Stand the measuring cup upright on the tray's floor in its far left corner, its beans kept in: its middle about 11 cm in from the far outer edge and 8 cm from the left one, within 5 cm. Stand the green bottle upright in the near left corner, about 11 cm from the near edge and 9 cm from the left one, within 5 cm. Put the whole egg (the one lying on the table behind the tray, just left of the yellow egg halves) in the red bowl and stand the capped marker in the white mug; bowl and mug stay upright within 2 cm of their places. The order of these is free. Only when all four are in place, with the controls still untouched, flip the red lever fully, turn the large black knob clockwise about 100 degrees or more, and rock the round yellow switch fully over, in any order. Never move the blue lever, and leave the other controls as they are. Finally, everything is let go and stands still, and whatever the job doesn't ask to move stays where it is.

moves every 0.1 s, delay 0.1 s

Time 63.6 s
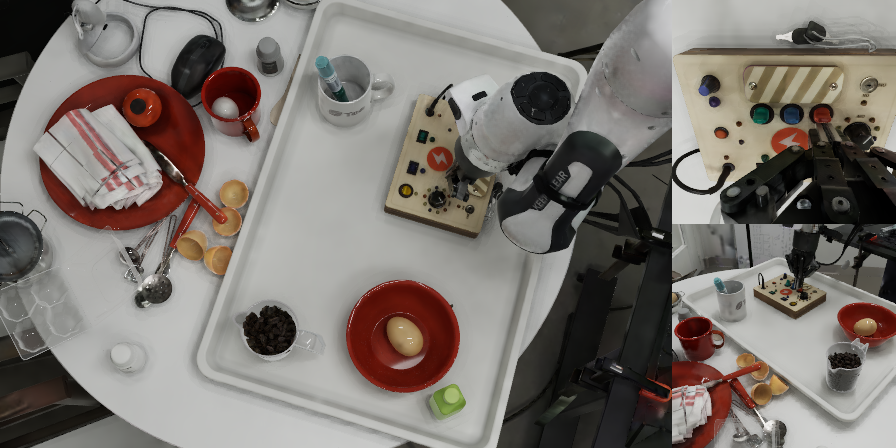C573 R541843371481598506469500405000e595684342

R499502501
R499502500
R499502500
R500502500
R498499500
R497496500
R494492498501493498540
R493488496501486497540
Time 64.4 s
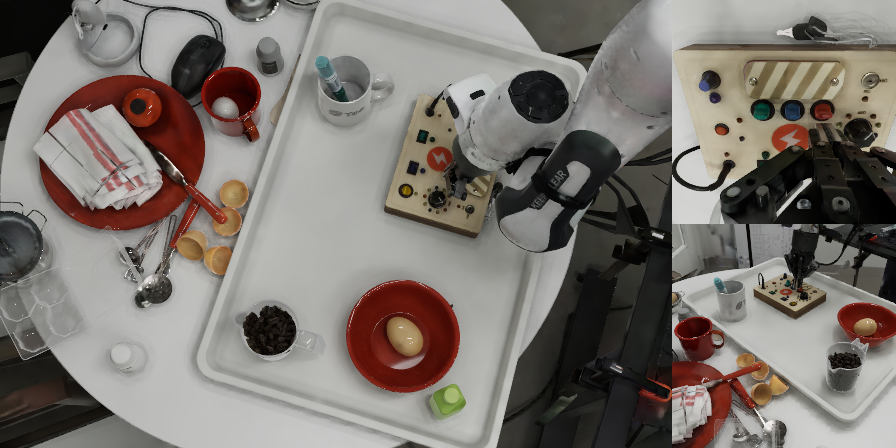C573 R540842372481598506469500405001e595684342

R493487492502473494540
R494487491502463492532
R495491488502453490522
R496494486502447489513
R497500487502449490500
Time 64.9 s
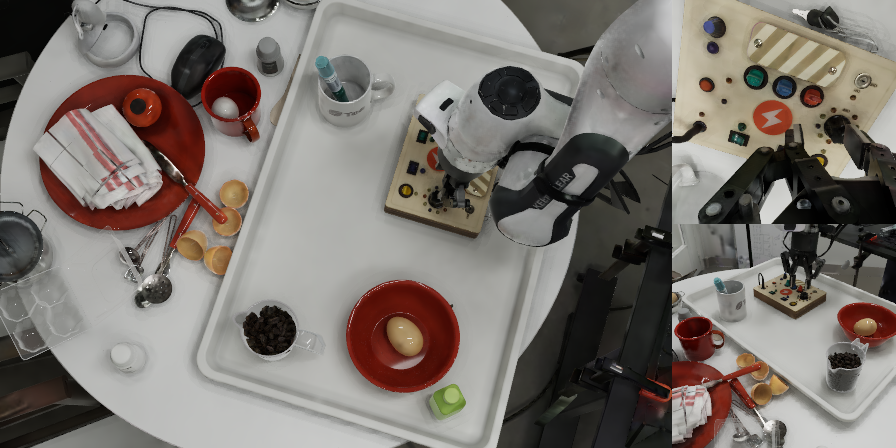C573 R537840367489599501508502400040e595682340

R498504489502452491500
R498509493501463493500
R498513495500472495500
R497515497500483498500
R497516498499490499500
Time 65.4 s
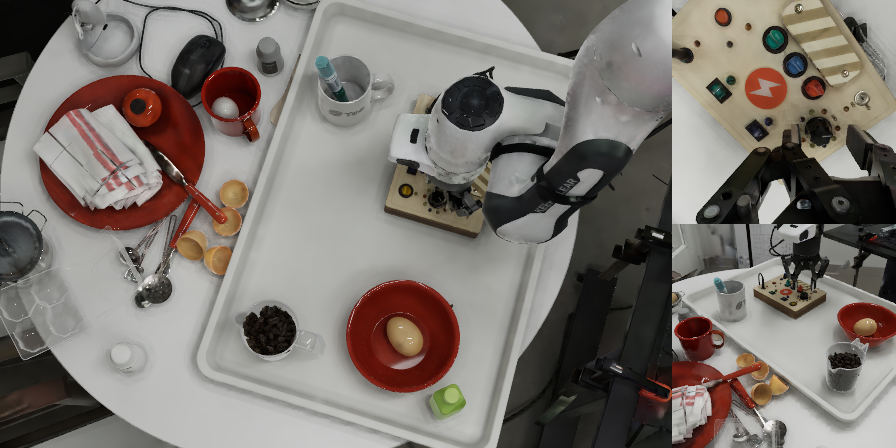C573 R537841364500600501554501416042e595682340

R497512498499494500500
R497509500499495500500
R497505500500496501500
R497503500500497501500
R497503500
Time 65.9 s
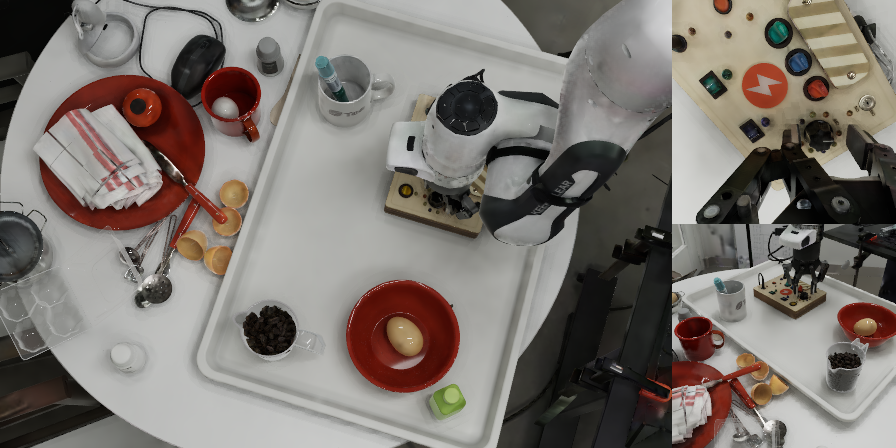C573 R537844363501600500559500419042e593685341

R497503500
R497503500
R498503500
R498502500
hold
hold
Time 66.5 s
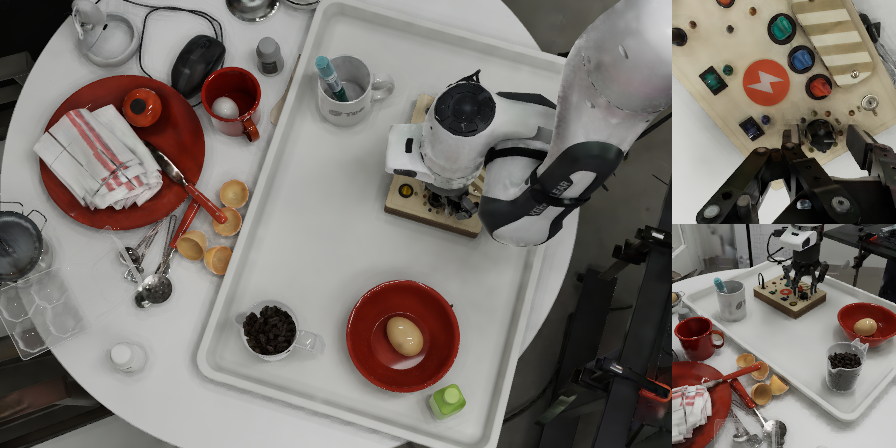C573 R536845363501600500560499420042e593685341

hold
hold
hold
hold
hold
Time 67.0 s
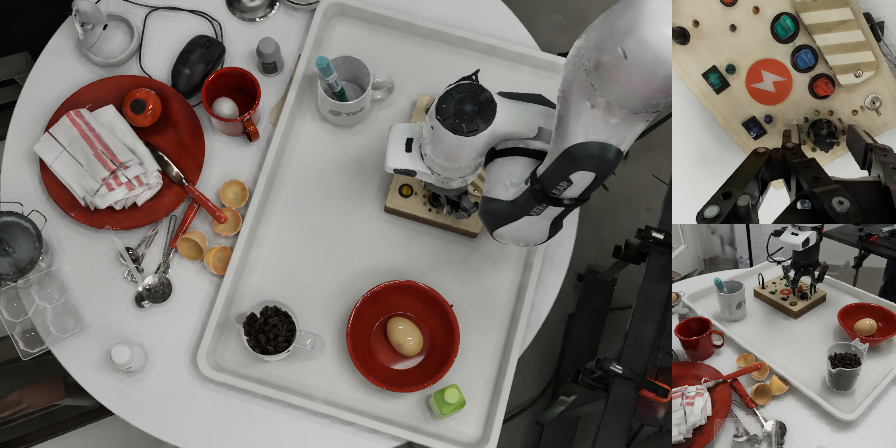C573 R536845363500600500561500420042e593686341

R501500499500500500460
R501500499500500500460
R501500499500500500460
R501499499500500500470
R501499500500500500475
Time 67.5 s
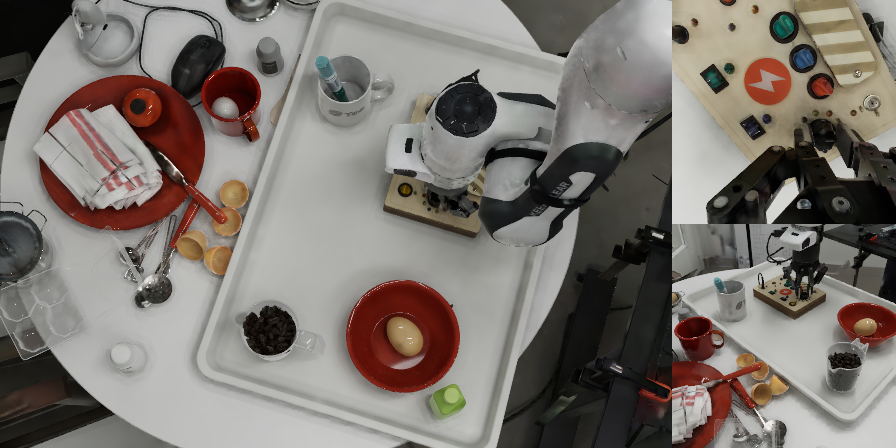C573 R536845363500600500561500420024e593686341

R501499500500500500475
R501499500500500500475
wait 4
R501499500500510500490
R500499500500520500490
R500499500500536500490
R501499500500548499490
R501499500500558499490
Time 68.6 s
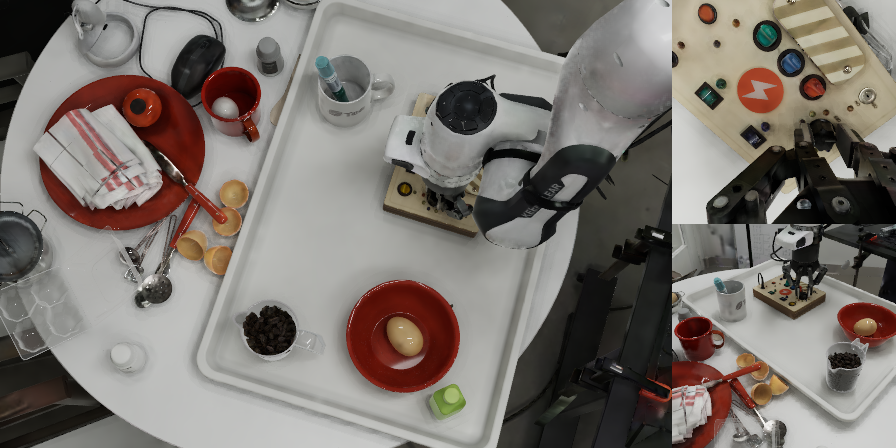C573 R536845363499600500542500409024e591685339

R502499499500564499490
R502499499500568499490
R503499499500569499490
R503499499500570499490
R503499499500570499490
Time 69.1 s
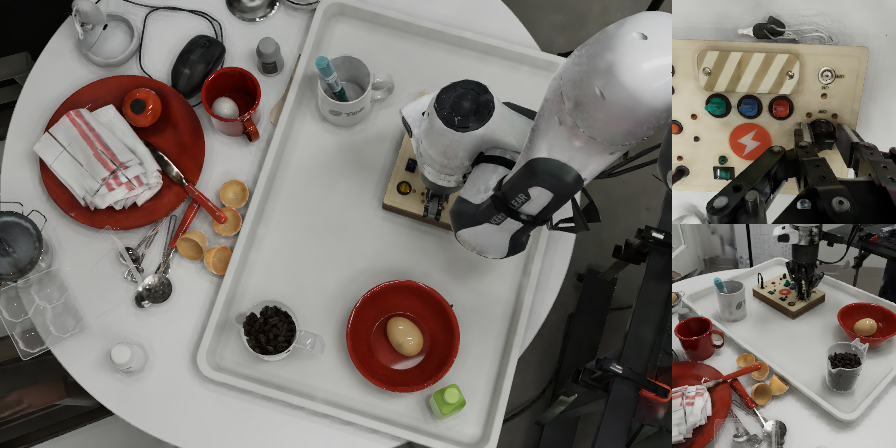C573 R535845364499600500462499408024e587685333

R503499499500568499490
R503499498500565499490
R502499497500556499490
R501499497499548499490
R500499496499534499490
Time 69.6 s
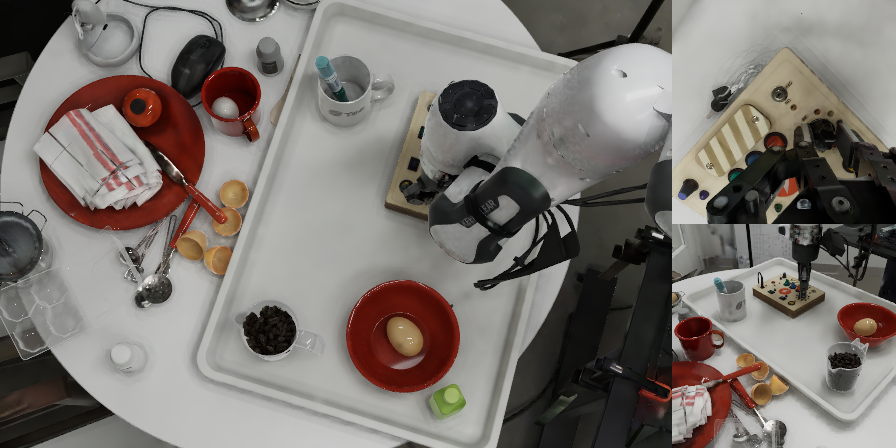C573 R536845364499600501407500464024e583685327

R500498496499523499490
R500498496499514499520
R500497496499508499520
R500497496499505499520
R499496495498503499514
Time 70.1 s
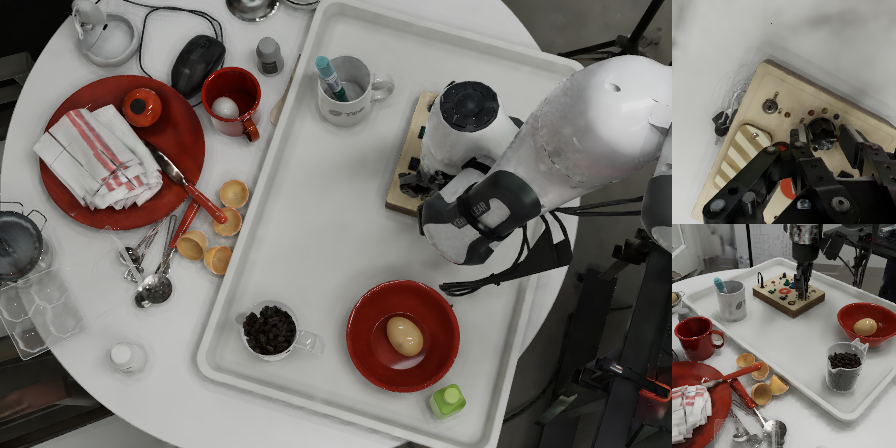C573 R537845365499600501401500487035e582685324

R499486494498503499505
R499476493498503499500
R504469495498502499500
R511465495497502498500
R523469499496502497500
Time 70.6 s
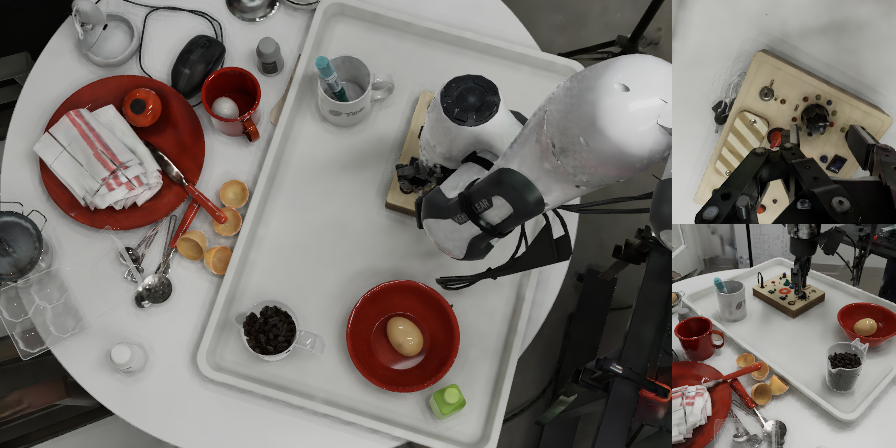C573 R535840367498600503401499488044e583682323

R533474504496502497500
R529482501496501497500
R521489496496500498500
R513493491496499498500
R507496489496498498500
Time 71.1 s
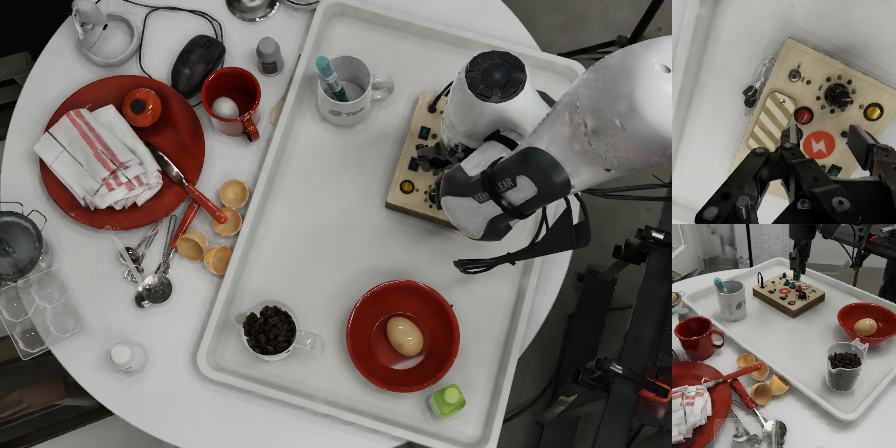C573 R542834371499600503400499491044e589676323

R505496490496498498500
R504496490496499498500
R502496492497499499500
R501497494
R501498497
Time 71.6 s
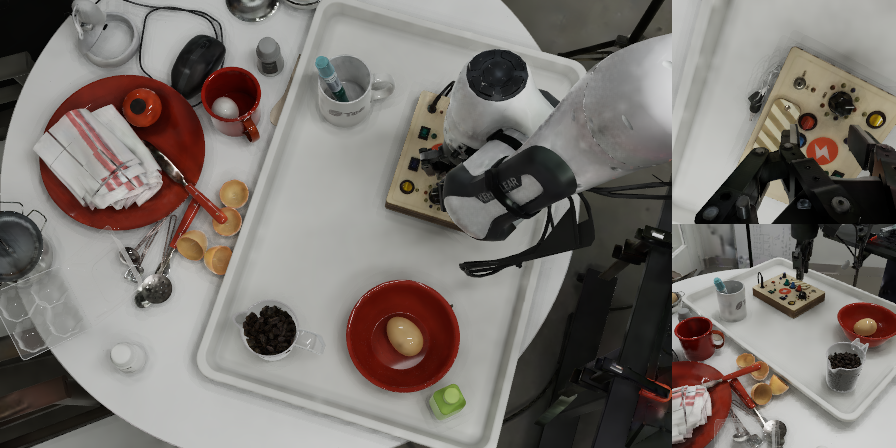C573 R543833368500600501401500489044e590675323

hold
hold
hold
hold
hold
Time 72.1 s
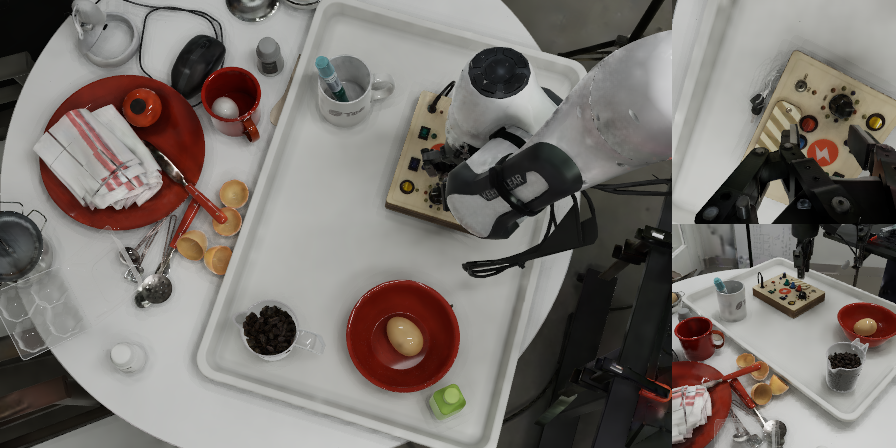C573 R544832368500600500401500489044e591674323

hold
hold
hold
hold
hold
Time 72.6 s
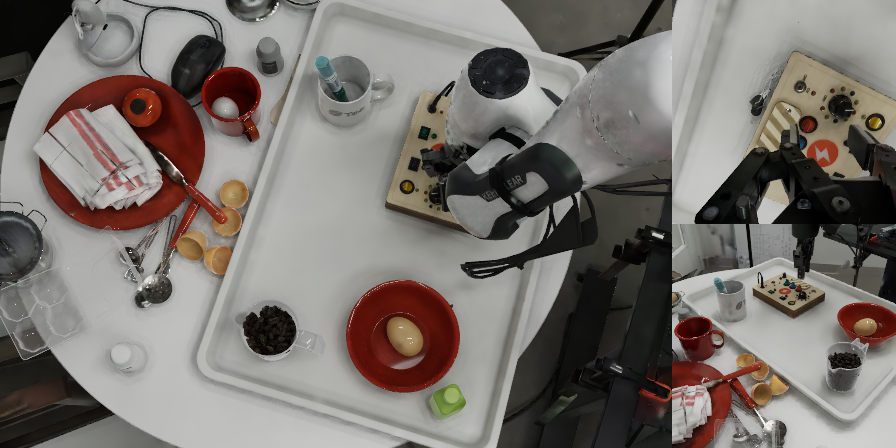C573 R544832368500600500401500489044e591674323

hold
hold
hold
hold
hold
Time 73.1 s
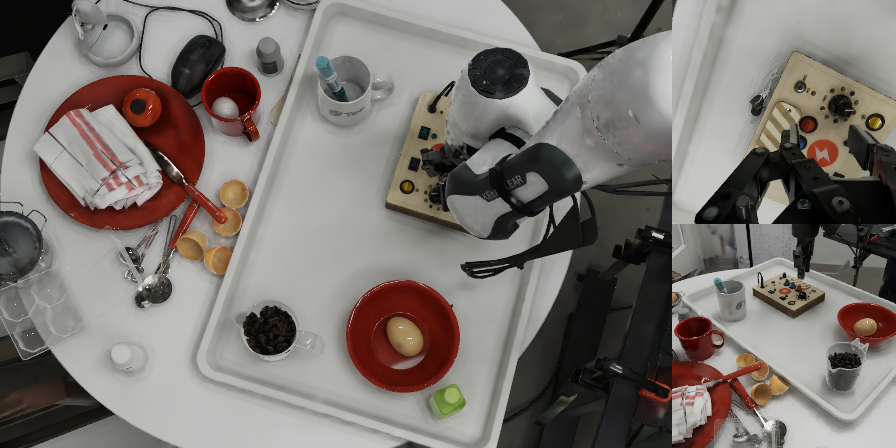C573 R544832368500600500401500489044e591674323

hold
hold
hold
hold
hold
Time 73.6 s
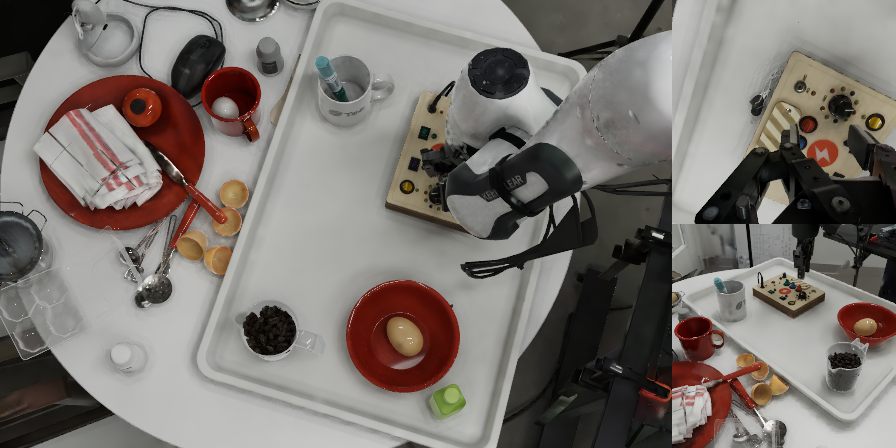C573 R544832368500600500401500489044e591674323

done
